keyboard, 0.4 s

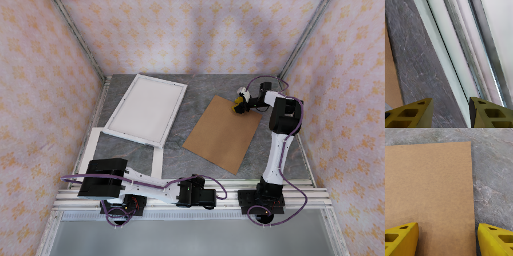R 252 836 629, -77 56 30, 44 12 89, 50. L 21 810 172, 21 86 47, -37 51 -77, 32. Camera 852, 0 87 49, 100 0 0

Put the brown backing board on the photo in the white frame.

R> a21 s31 k2 q1 L> f3
